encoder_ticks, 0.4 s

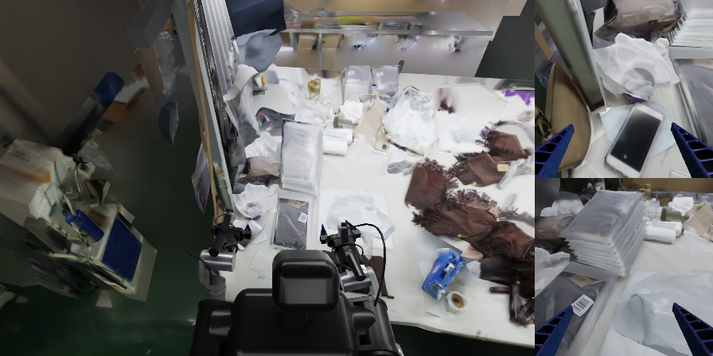R joints 10 -20 5 -134 -9 39 -82, 442 -222 191, 96 14 -26, 15 -99 3, 103. L joints -9 8 6 -138 14 82 93, 444 213 196, 82 -13 -56, -16 -99 -1, 103. Camera -122 44 1356, 57 2 -82, 0 -100 -3
2161,1826,2109,519,1946,2494,1116,103,1951,2139,2122,477,2203,2986,3104,103

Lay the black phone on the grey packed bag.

2161,1826,2109,519,1946,2494,1116,103,1940,2198,2106,546,2263,2955,3110,94
